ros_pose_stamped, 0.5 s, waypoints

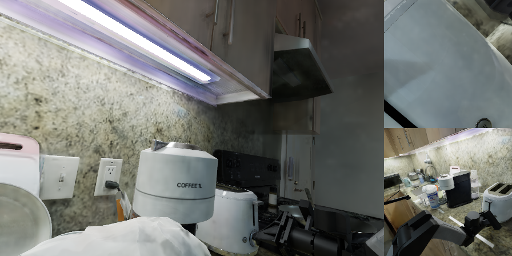R 658 -51 65, 99 -8 -6, -10 -71 -69, 35. Camera 398 542 295, 70 -70 15, -71 -69 11
pose: {position: {x: 0.6578, y: -0.0513, z: 0.0654}, orientation: {x: -0.662, y: 0.300, z: -0.648, w: 0.230}}
gripper: {position: 0.0349}

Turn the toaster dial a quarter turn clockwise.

pose: {position: {x: 0.6529, y: -0.0543, z: 0.0504}, orientation: {x: -0.670, y: 0.305, z: -0.637, w: 0.228}}
gripper: {position: 0.0646}
